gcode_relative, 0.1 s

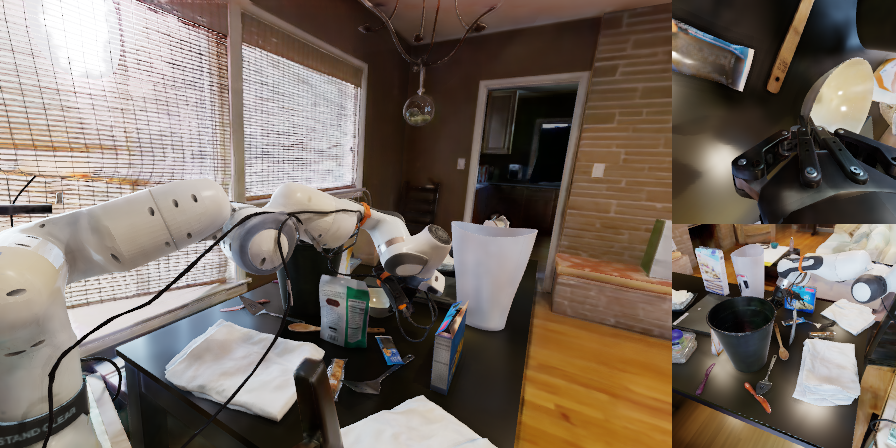R 825 -58 66, 20 50 -84, 24 81 54, 6. Camera 6 -610 534, 69 69 -20, 71 -70 3

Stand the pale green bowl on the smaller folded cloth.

G91 G1 X-0.9 Y-3.7 Z4.6 A0.4 B0.1 C-0.3 S0.0
